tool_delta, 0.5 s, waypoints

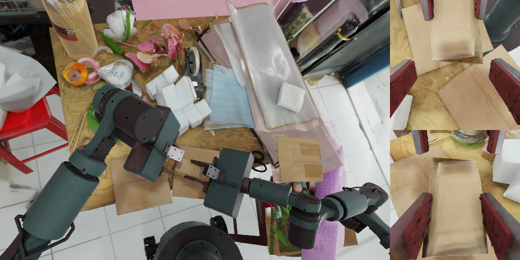R 140 610 67, -72 64 28, 36 0 93, 35. L 80 598 92, 47 86 -18, -37 1 -93, 57. Camera 721, 22 94 28, 97 -23 0

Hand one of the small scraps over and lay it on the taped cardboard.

R497515457478500518489 L498531469516500472499
